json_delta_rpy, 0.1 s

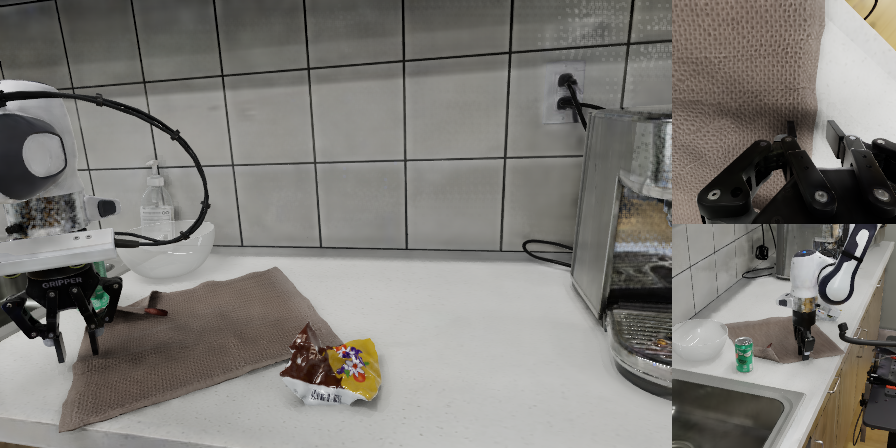R 424 132 23, -1 0 -100, -60 80 1, 37. Camera -25 -343 322, 94 22 -26, 21 -98 -6

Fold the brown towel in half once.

{"arm": {"position": {"x": 0.0, "y": 0.1, "z": -0.9}, "rotation": {"roll": -0.1, "pitch": -0.3, "yaw": -0.1}, "grip": 0.00}}
